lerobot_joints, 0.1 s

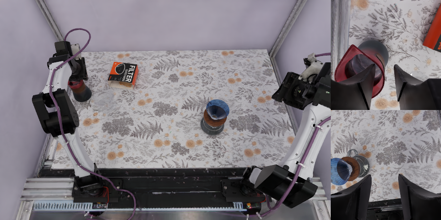R joints -33 69 84 -66 -22 -4, 259 -394 288, 70 0 -71, -24 -94 -24, 47. L joints 14 118 101 -39 2 3, 490 425 123, 56 10 -82, 17 -99 0, 33. Camera -181 9 953, 51 2 -86, 0 -100 -2
{"right_j1.pos": -32.6, "right_j2.pos": 68.9, "right_j3.pos": 83.7, "right_j4.pos": -65.5, "right_j5.pos": -22.1, "right_j6.pos": -4.2, "right_grip.pos": 54, "left_j1.pos": 13.8, "left_j2.pos": 118.0, "left_j3.pos": 101.4, "left_j4.pos": -39.1, "left_j5.pos": 2.0, "left_j6.pos": 3.1, "left_grip.pos": 38}

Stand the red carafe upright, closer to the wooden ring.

{"right_j1.pos": -32.6, "right_j2.pos": 68.9, "right_j3.pos": 83.7, "right_j4.pos": -65.5, "right_j5.pos": -22.1, "right_j6.pos": -4.2, "right_grip.pos": 52, "left_j1.pos": 13.6, "left_j2.pos": 117.6, "left_j3.pos": 101.1, "left_j4.pos": -39.0, "left_j5.pos": 1.8, "left_j6.pos": 3.0, "left_grip.pos": 38}
